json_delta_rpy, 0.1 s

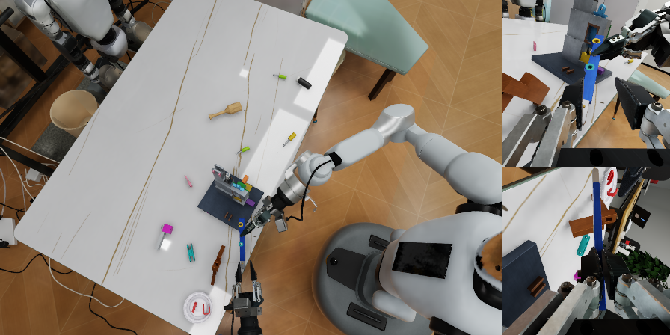R 521 114 92, 42 81 -41, -3 46 89, 8. L 476 195 90, 49 -87 -9, -84 -49 24, 37. Camera 450 205 1100, 13 -28 -95, -91 -41 0

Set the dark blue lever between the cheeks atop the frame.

{"right": {"grip": 0.00}, "left": {"position": {"x": 0.6, "y": -1.3, "z": -0.3}, "grip": 0.37}}
